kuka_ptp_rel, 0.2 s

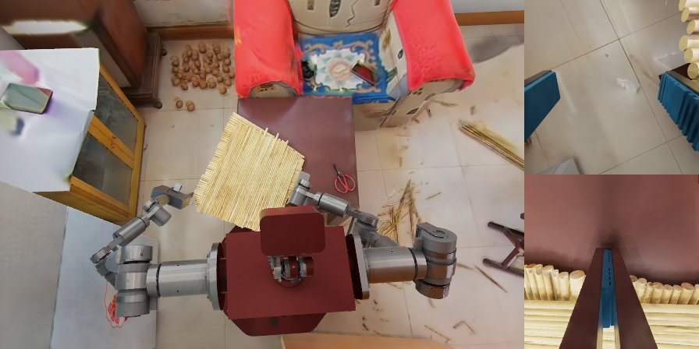R joints 127 -104 17 43 25 -65 -4, 360 -109 20, 16 3 -99, -89 43 -14, 0. L joints -89 -53 138 -78 -19 25 -18, 403 410 6, 42 -20 -89, -43 -90 0, 74. Camera -20 50 1416, 33 -1 -95, -6 -100 -1

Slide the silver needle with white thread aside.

R: PTP_REL {A1 1.68, A2 0.18, A3 -2.20, A4 -1.37, A5 3.14, A6 1.19, A7 -2.13}
L: PTP_REL {A1 4.45, A2 -1.31, A3 -3.88, A4 -3.55, A5 6.25, A6 2.16, A7 -3.75}
